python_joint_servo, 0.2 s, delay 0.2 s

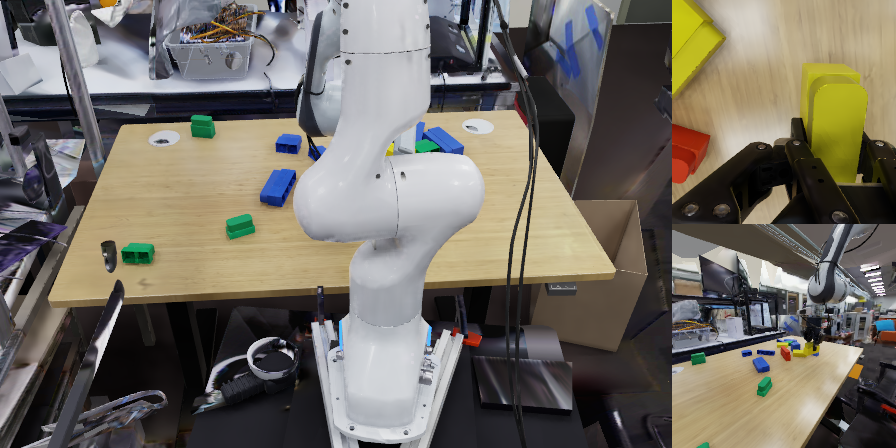R joints 14 15 -5 -146 9 164 -89, 450 62 107, 2 1 -100, -100 3 -2, 32. Camera -683 -9 917, 78 9 -61, 11 -99 -1
arm.servo_j([0.251, 0.266, -0.089, -2.555, 0.154, 2.861, -1.545])
arm.gripper.move(0.032)

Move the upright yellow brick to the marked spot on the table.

arm.servo_j([0.329, 0.269, -0.058, -2.496, 0.069, 2.787, -1.525])
arm.gripper.move(0.000)
